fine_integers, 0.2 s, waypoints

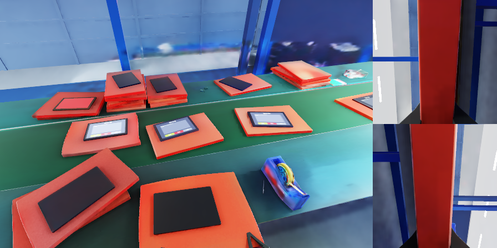R 423 -162 25, 95 30 -3, 4 0 100, 18. L 375 142 27, 100 -6 -5, -5 0 -100, 16. Base. Camera 154 57 750, 79 1 -62, 0 -100 -1
42255,-16243,2536,10808,14537,14139,1809,37452,14180,2686,-12123,12924,-12317,1616,0,0,0

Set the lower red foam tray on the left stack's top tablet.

42255,-16243,8536,10631,14518,14105,44,37452,14180,8686,-11976,12862,-12419,88,49,56,4
